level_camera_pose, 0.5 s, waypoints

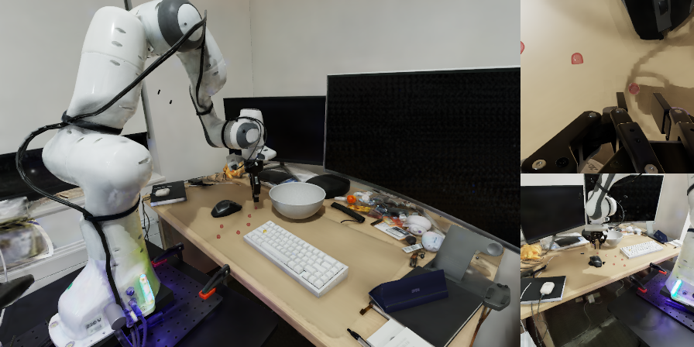R -36 451 969, 0 100 -1, -16 1 99, 31. Camera 503, -1 34 94, 100 4 0
R491613492500600499484501599031

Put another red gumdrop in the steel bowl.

R491622493500600500483500599031
